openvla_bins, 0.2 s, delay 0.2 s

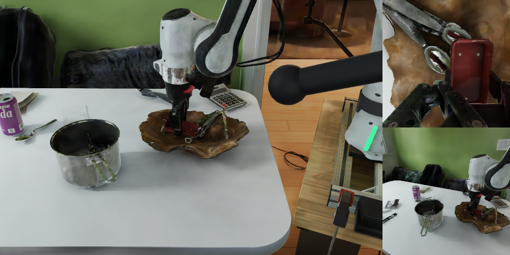R -31 0 1092, 2 81 59, -22 58 -79, 51. Camera 631, 0 -85 -53

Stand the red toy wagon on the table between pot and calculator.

125 104 119 128 128 128 30
